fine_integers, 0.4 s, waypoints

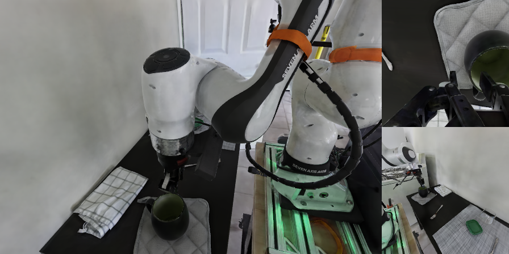R 335 191 161, 11 -17 -98, 2 99 -16, 32. Camera 176 502 556, 28 -80 -54, -95 -30 -4
33482,19084,16150,110,30205,-2519,3239

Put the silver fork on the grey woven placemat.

34083,11157,19979,-2031,31609,-1740,3272
